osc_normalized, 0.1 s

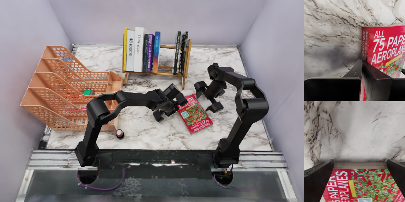R 301 -259 22, -8 18 -98, -90 -44 0, 83. L 256 -109 17, 20 -51 -84, 37 -75 55, 0. Camera -169 17 853, 50 0 -87, 1 -100 1

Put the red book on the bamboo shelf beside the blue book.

[0.000, 0.000, 0.000, 0.000, 0.000, 0.000, -0.92, 0.005, -0.015, 0.004, 0.000, 0.000, 0.000, 1.00]
